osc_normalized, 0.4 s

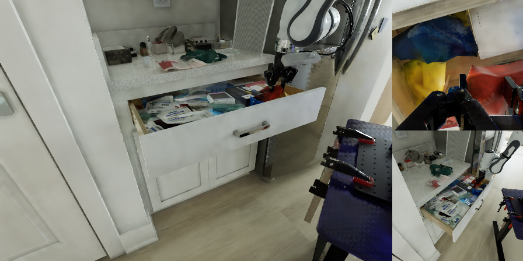R 468 -245 -100, 10 -10 -99, 66 75 -1, 44. Camera 236 605 194, 55 -66 -51, -79 -61 -6

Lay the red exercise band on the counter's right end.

[0.011, -0.004, 0.357, 0.000, 0.000, 0.000, 0.91]
